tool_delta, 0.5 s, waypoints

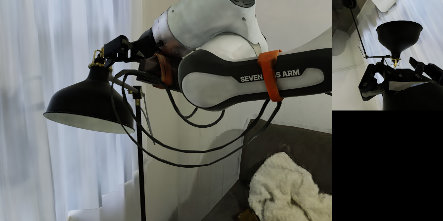R -90 150 879, -58 48 65, -81 -33 -48, 88. Camera 801, 0 26 96, 100 0 0

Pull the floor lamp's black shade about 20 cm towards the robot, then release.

R484511601499511506500
